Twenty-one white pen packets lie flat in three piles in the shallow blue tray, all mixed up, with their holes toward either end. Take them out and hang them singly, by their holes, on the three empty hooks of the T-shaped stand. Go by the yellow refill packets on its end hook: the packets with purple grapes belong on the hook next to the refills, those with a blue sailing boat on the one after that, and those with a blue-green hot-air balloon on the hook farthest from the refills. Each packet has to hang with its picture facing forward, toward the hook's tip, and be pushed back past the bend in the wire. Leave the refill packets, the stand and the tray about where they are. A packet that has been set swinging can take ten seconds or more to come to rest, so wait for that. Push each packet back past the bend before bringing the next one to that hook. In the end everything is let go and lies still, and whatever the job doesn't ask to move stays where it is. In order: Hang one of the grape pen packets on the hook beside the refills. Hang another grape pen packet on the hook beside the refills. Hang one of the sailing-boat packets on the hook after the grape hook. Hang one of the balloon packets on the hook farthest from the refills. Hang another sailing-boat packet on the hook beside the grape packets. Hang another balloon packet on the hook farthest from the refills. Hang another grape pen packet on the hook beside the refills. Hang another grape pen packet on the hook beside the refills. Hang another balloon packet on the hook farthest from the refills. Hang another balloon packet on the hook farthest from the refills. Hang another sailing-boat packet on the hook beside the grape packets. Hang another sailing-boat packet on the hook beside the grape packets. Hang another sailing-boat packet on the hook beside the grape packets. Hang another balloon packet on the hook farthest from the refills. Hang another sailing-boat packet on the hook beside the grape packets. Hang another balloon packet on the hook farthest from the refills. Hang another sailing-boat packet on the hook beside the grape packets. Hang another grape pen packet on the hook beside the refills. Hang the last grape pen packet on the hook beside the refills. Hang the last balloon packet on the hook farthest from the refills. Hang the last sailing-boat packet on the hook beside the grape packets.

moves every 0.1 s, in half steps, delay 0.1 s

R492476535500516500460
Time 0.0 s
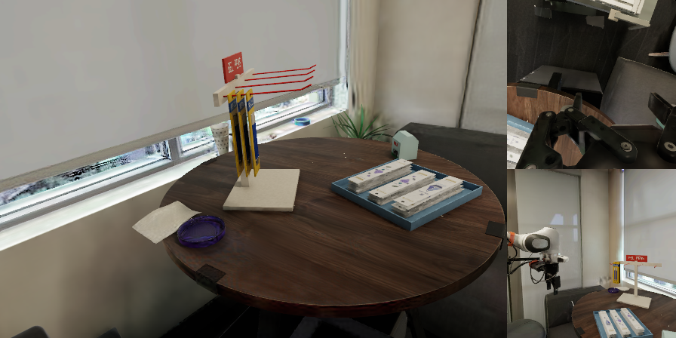C523 R593558335498600497452496412088e702488284

R483454569502530499460
R478448594500540497462
R477454610499542496471
R479466609499540493480
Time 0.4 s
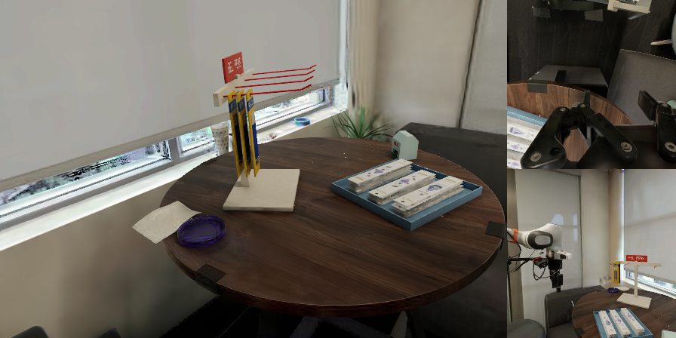C523 R591553343496600498442496419062e698486284

R479474606499538493489
R478478604499536493500
R478478604501536494500
R476480605501538494500
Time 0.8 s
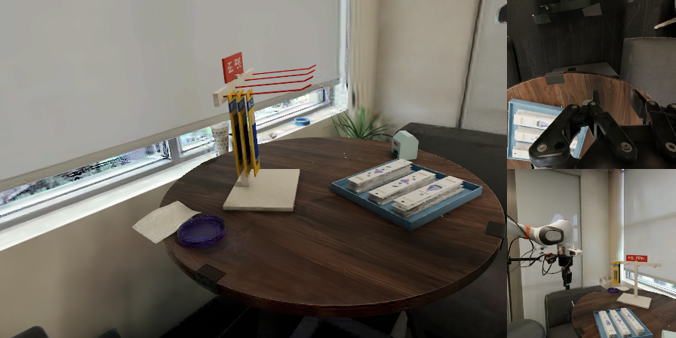C523 R588549357496600497428496431047e688481288

R476484608501538494500
R474486610502538496500
R473488611502536496500
R473490611502536496500
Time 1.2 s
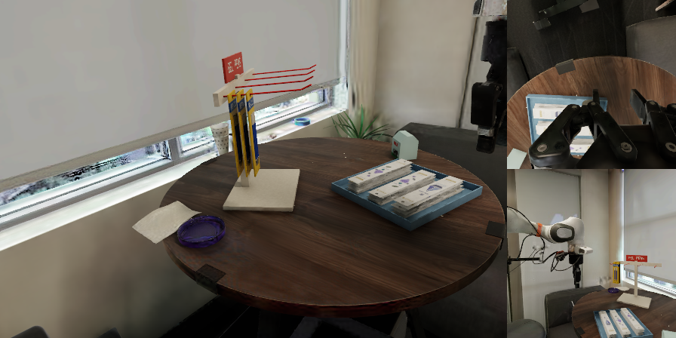C523 R585546371497600498416496446047e679477294

R474490610502536496500
R474494610502538496500
R476496611501538494500
R476498611501538494500
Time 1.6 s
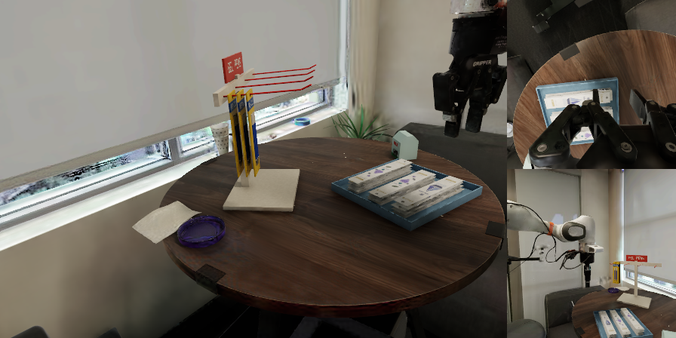C523 R581545385497600498408497461047e670474303

R474500612502536496500
R474504612502536496500
R476506611502536496500
R476514608503538495500
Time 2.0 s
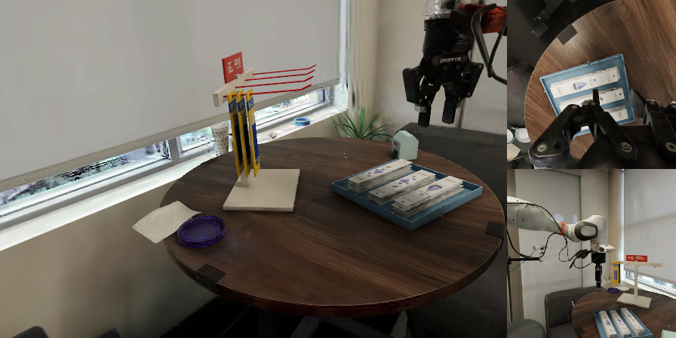C523 R577545399498600498402497478047e662474313

R476520608503538495500
R477524603502536496500
R484518579502526496500
R487526564502520496500
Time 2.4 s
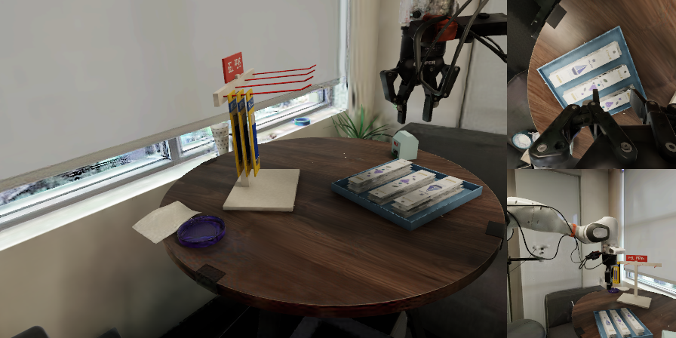C523 R574548412499600499400499496047e655475322

R491532550502516496500
R494534541502514496500
R499530534503510498500
R503518526503554498500
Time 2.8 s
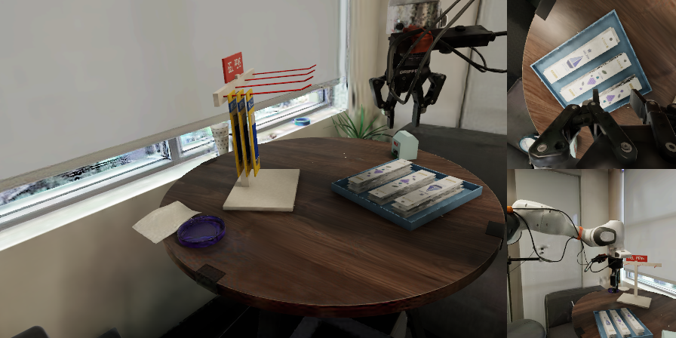C523 R572552418499600498400499503047e651477328

R505508519503594498500
R506502513503588498500
R506500511503604498500
R506500511503618498500
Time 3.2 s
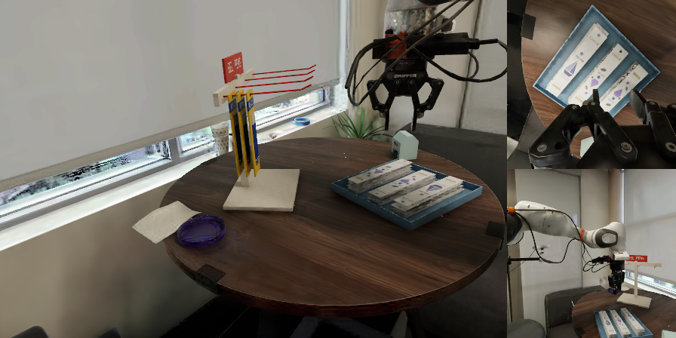C523 R572554420499600498408500539047e650477330

R505502509503596498500
R506510508503566498500
R506518508503542498500
R506524508503530498500
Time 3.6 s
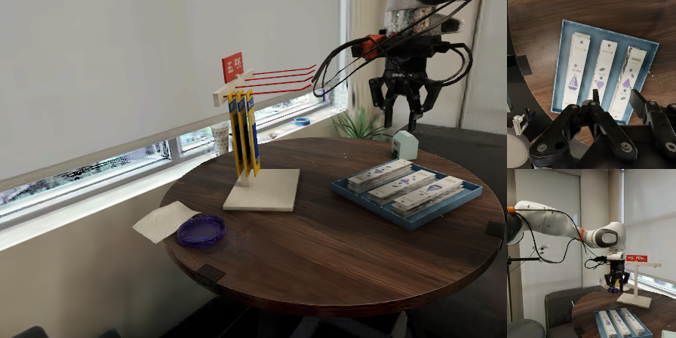C523 R572554421499600499436500577047e650477330

R507530505502522496500
R508532504500518497500
R508532501502518499500
R508530501503516498500
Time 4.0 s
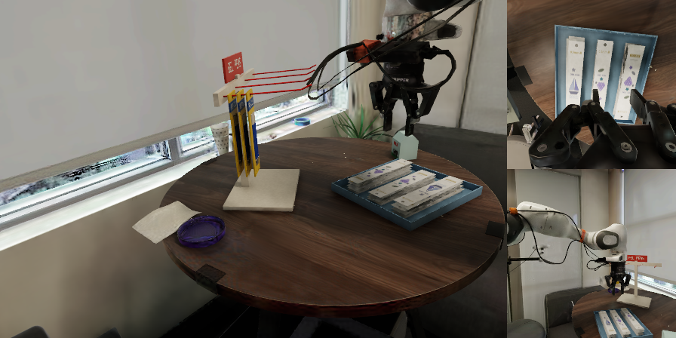C523 R571556421499600498443501582047e650477331

R509522498503512498500
R509516498503508498500
R509512498
R510510500
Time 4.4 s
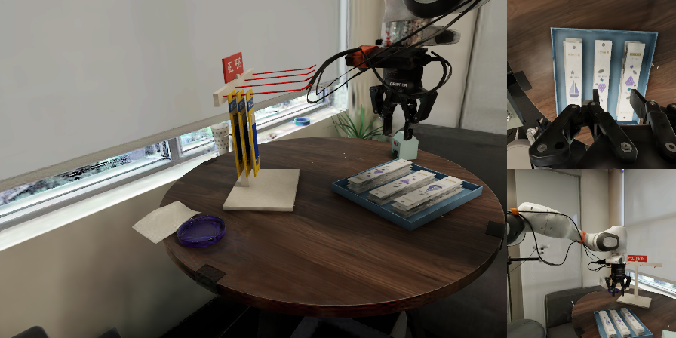C523 R571558421499600498447501585047e649478331

R510510500
R510510500
R509510498
R508506497
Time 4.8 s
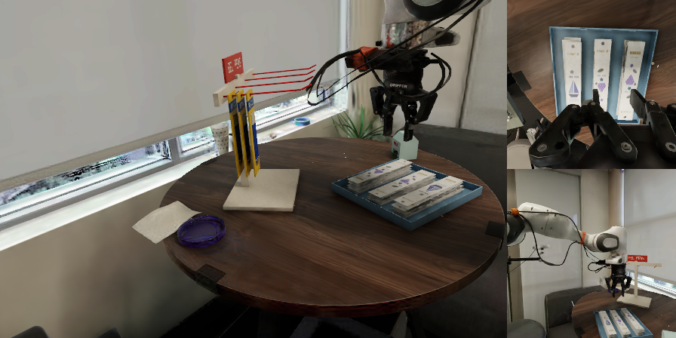C523 R572559422500600499448501585047e649478331

R506500495
R505496496
R505494496
R503496498
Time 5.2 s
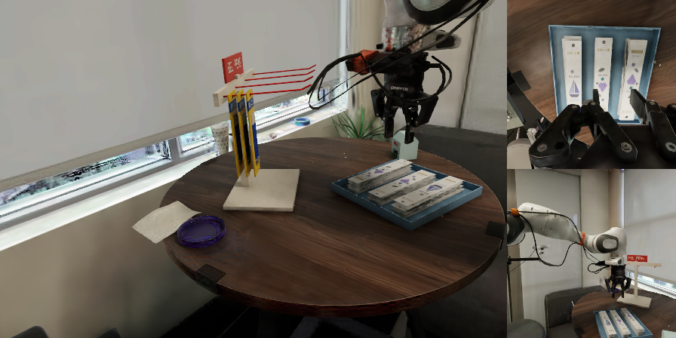C523 R572560422500600500448501586047e650477331

hold
hold
hold
hold
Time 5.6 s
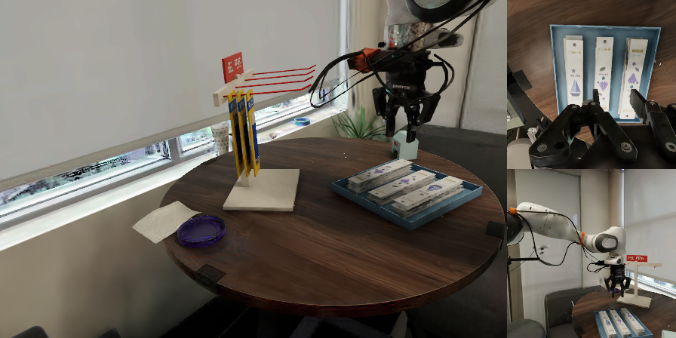C523 R573559421500600500448500586047e650477330

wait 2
R496530498
R496560495
R496560495
R498568494
R498564497
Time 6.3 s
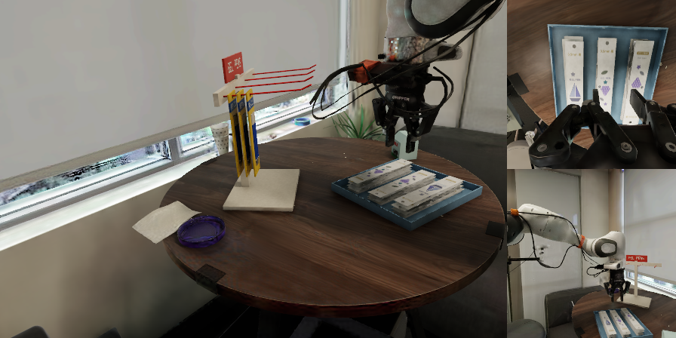C523 R573566420500600500448500585047e650477330

R497560500
R497550500
R496542501500502500500
R497534502
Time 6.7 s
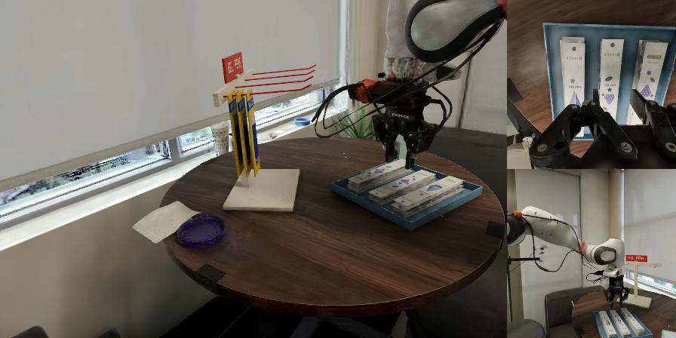C523 R573574420500600500448500585047e649478331

R495528504
R495526504
R497524505
R497524505
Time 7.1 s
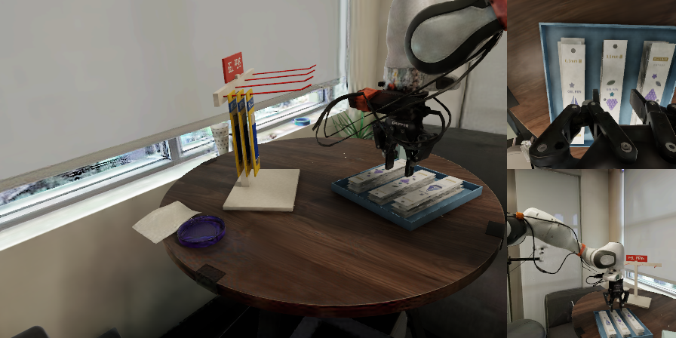C523 R573578419500600500448500586047e649478332

R497524505
R497520505
R497514505
R495508507
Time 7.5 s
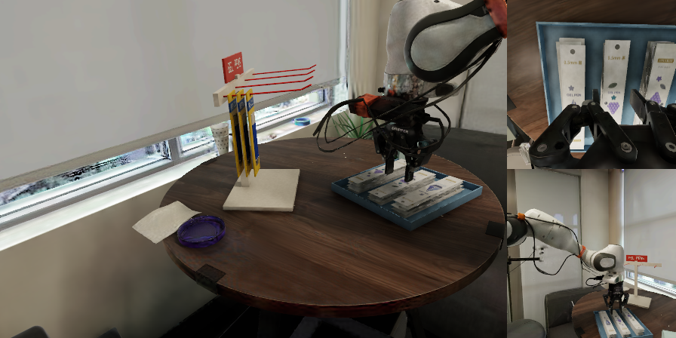C523 R573581419500600500448500586047e648478332

R495506507
R495504507
R495504507
R497502505
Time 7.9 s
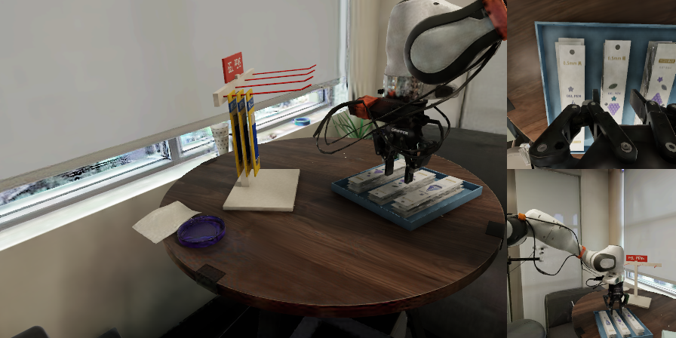C523 R573582419500600500448500586047e648478332

R497500505
R497498505
R497496505
R497496502
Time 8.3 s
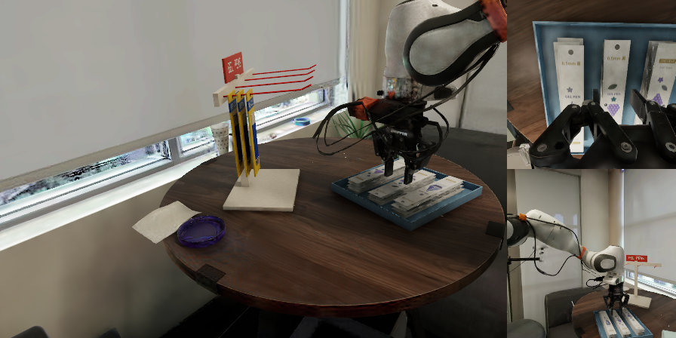C523 R573582420500600500449500586047e648478333

hold
hold
hold
hold
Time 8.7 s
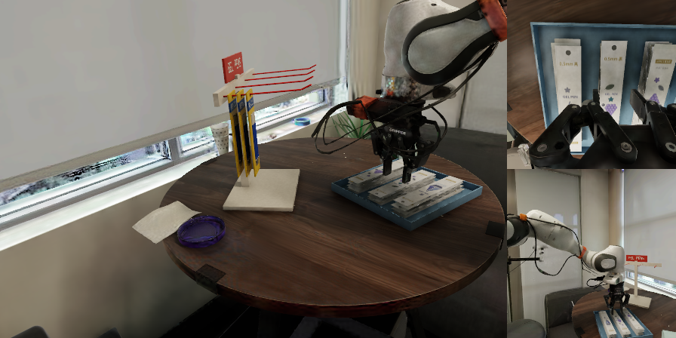C523 R572582420500600500449500586047e648479333

hold
R502506499
R502512499
R502518499
R502522499
R500522500
R501520502
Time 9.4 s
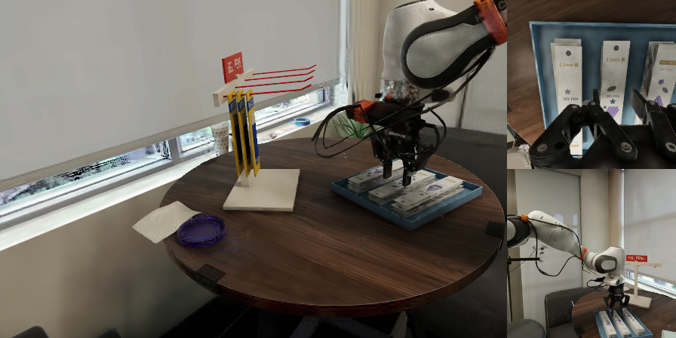C523 R572584420500600499449501586047e647479334

R500514503
R500510503
R498506501
hold
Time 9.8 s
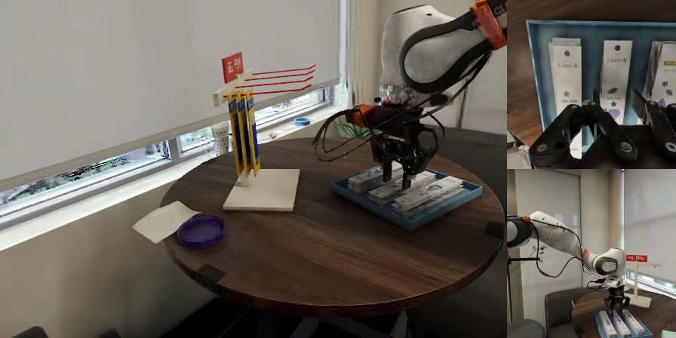C523 R572586420501600499449502586047e646479335

hold
hold
hold
R503504498
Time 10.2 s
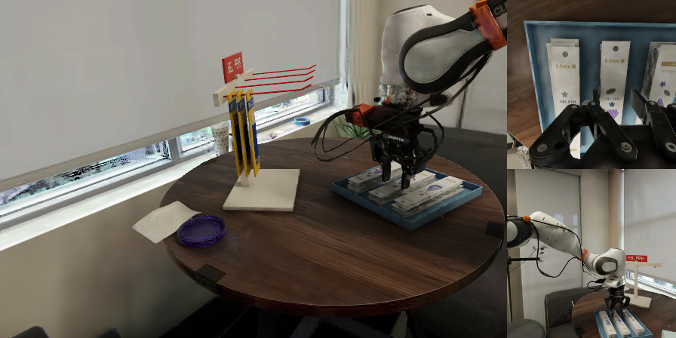C523 R572586420500600499449501586047e646479335

R505504496
R505502496
R503498498
R503496498
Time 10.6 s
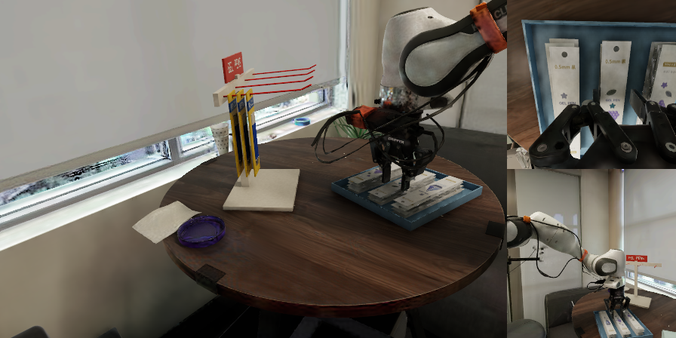C523 R572587420500600500449500586047e646479335

R503494498
R503494498
R503496498
R502498496
R500498497
hold
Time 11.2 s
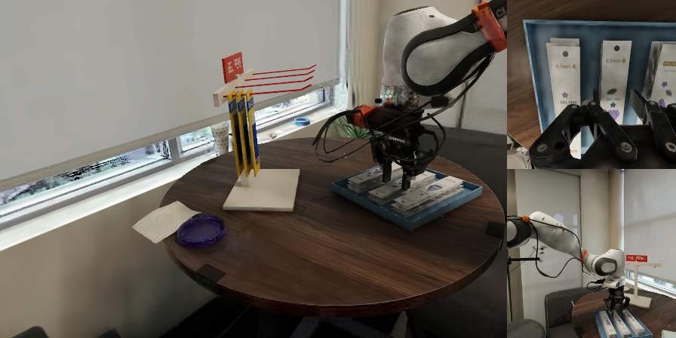C523 R572586420500600500449500586047e647479334

hold
hold
hold
R500502500498500501460
R500502500498502501460
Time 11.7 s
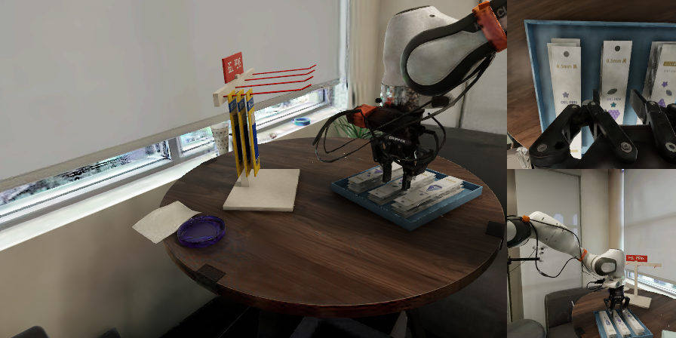C523 R572586420500600500449500586045e647479334

R500502500498502501460
R500500500498500501465
R500500500498500501468
R500500500498500501468
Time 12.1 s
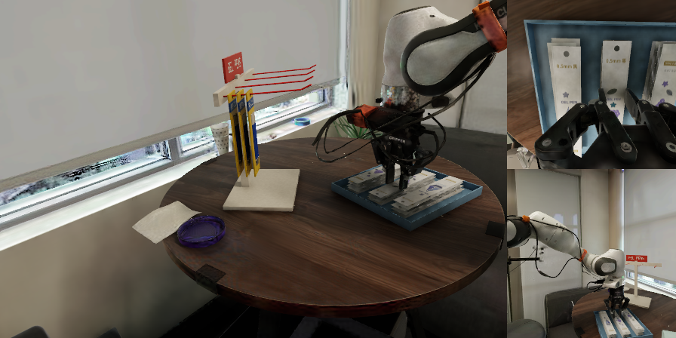C523 R572586420500600500449500586032e647479334

R500470500498500501468
R499440498
R495418497497508515490
R491406495492516529490
R487406493488520540490
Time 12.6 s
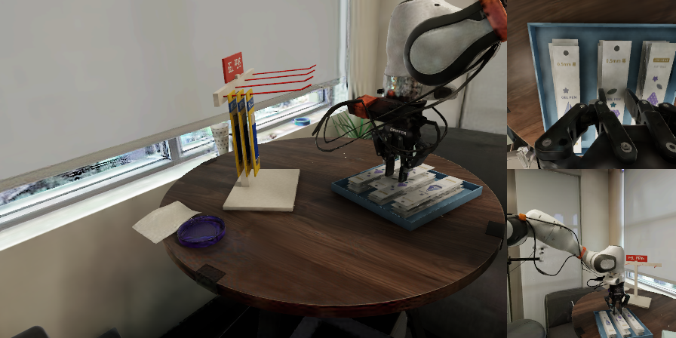C523 R572580421496600501451497587032e649478332

R485412491488522546490
R483420488487520548490
R477426487490520549490
R470430488493522552490
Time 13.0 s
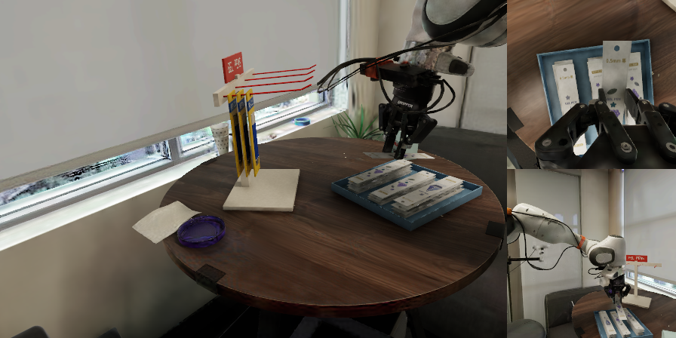C523 R568566420473596497464493593032e654476326

R466432489494522551490
R463432489494522551490
R461432490494522551490
R457434491494524551490
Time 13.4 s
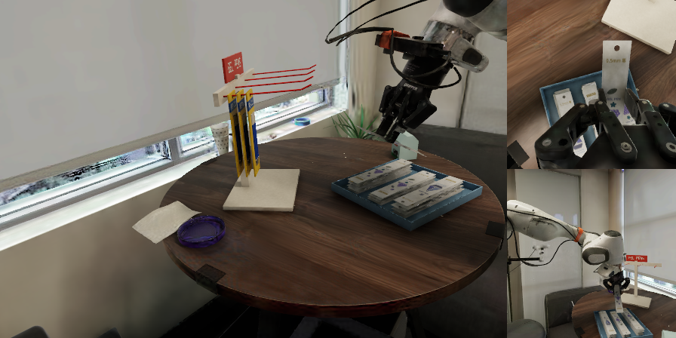C523 R562555419446584498481490598032e659474321

R454436490494524551490
R447440491494524551490
R444442491496524549490
R439446494496524549490
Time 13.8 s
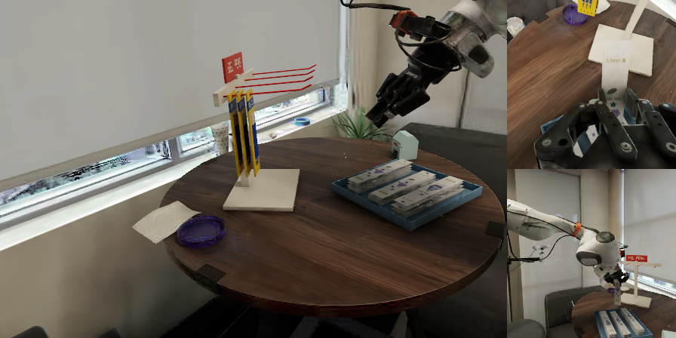C523 R555546419428569503496491600032e662474317

R436450497494524548490
R445462498495520542490
R456474502497516535490
R467480503498512530490
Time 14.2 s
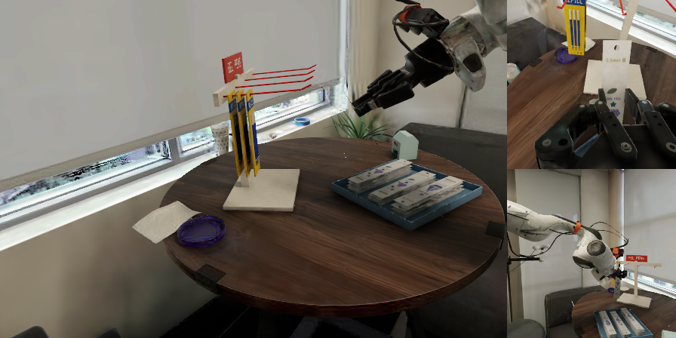C523 R547540418415551511511496599032e663474316

R471484505499510524490
R477488506501506517490
R474490505501506514490
R471492508501506514490
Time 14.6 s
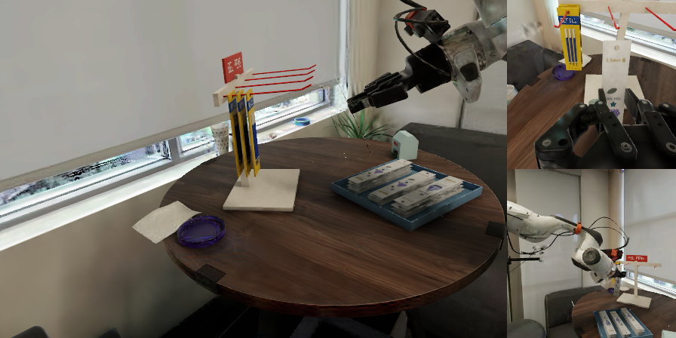C523 R544538418410541516517499599032e662474316

R468494508501506514490
R472496507502504512490
R478498507503502508490
R482496506
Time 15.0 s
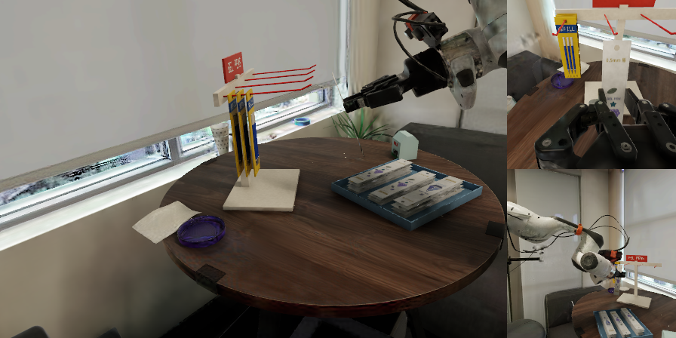C523 R542538418408536518520501598032e662474316

R485494507
R485494507
R484494505
R485494507
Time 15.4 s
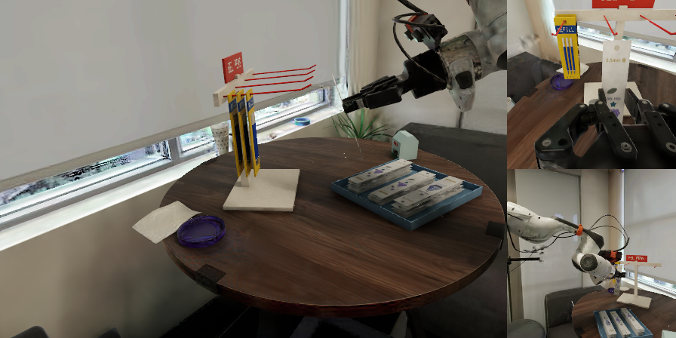C523 R542538418408535519520501598032e662474317

R488494507
R491494507
R493496508
R497498505
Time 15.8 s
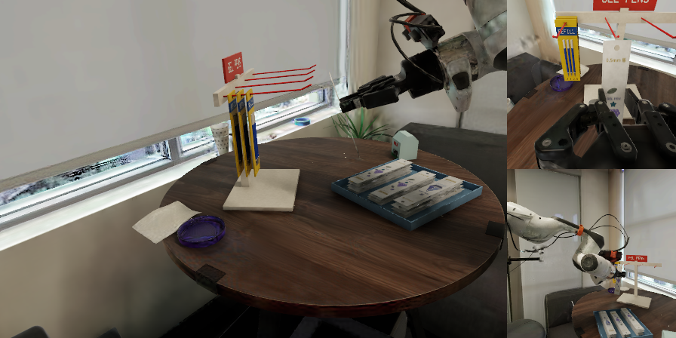C523 R540537419408534519520500598032e661474317

hold
hold
hold
hold
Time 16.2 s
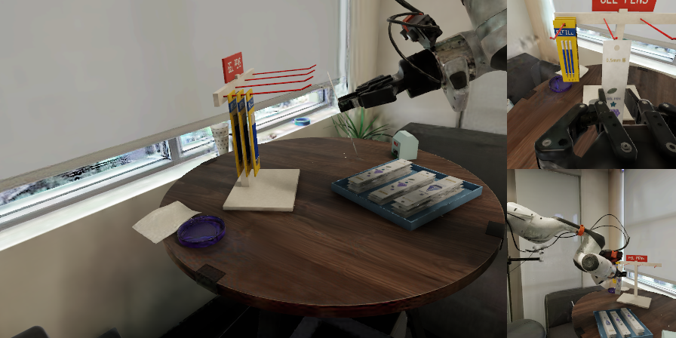C523 R540537419408534519520500598032e660474318

hold
R494498502
R485498507
R477498510
R472500512
R470502514
R472504512
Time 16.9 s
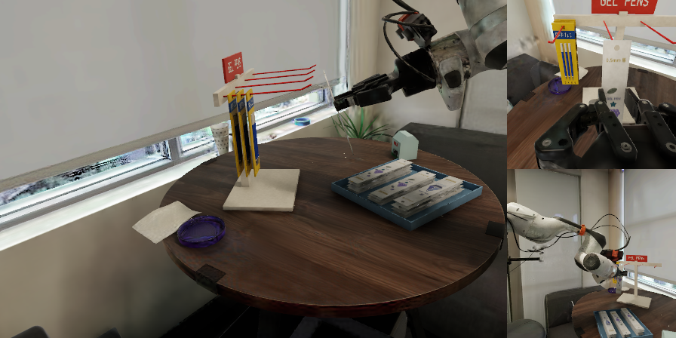C523 R537537420408533519520499598032e659474319

R476502511
R483502508
R488500504
R493500501
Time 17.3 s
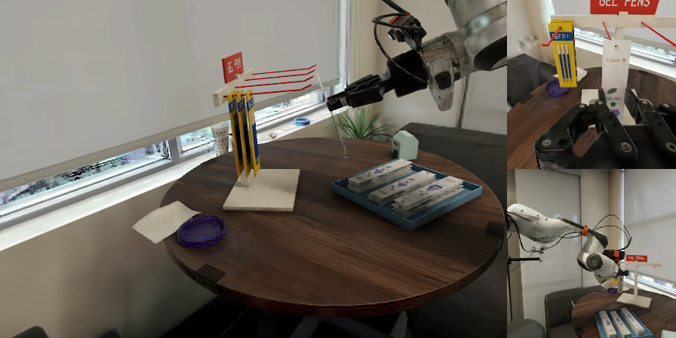C523 R535537422408533519520499598032e657475321

R494500499
R494500499
R494500499
R494502499
R496502498
hold
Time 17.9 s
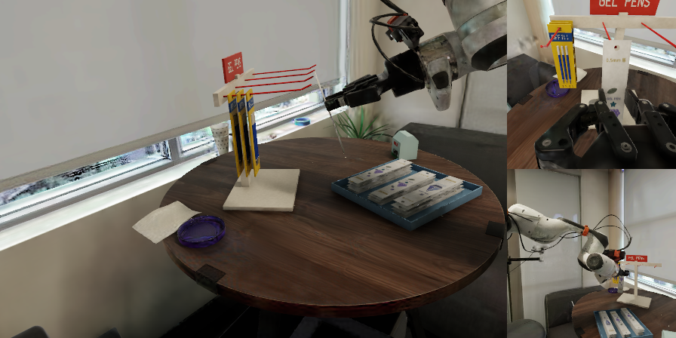C523 R534537422408533519520499598032e656475322

hold
R501498502
R500498503
hold
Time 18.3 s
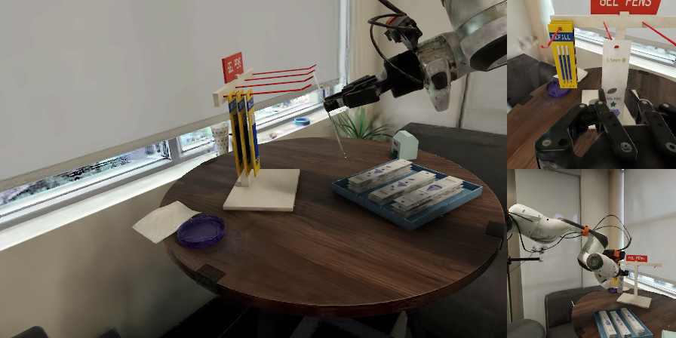C523 R533537422408534519520500598032e656475322

hold
R497502502
R497502502
R494504502
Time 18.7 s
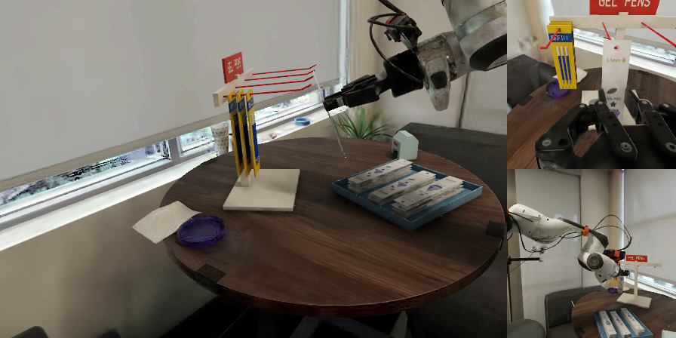C523 R533537422408534519520500598032e656475322

R491504502
R491504502
R491504502
R494502502
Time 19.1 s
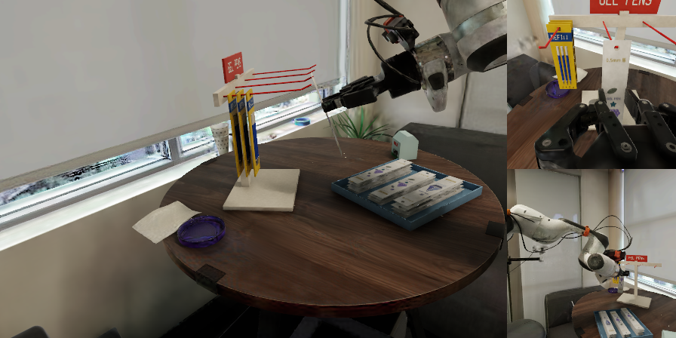C523 R532538422408534519520500598032e655475323

R496500501
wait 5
R491504502
R484506502501500504490
R472510504503500513490
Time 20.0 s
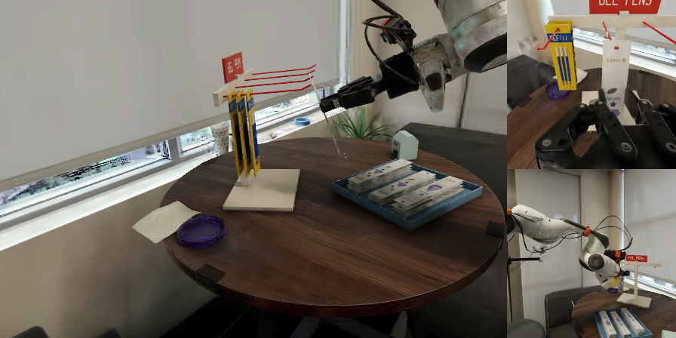C523 R531538422408533519520501598032e654475323

R465514507506498523490
R445514511510498533490
R432512513513496538490
R443506515512496531490
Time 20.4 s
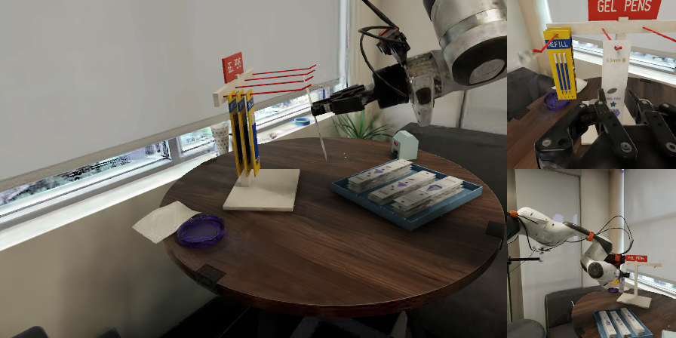C523 R526539423405522521522502598032e651476326

R447502517511496527490
R451498516510496525490
R454498513510496525490
R460498511509496521490
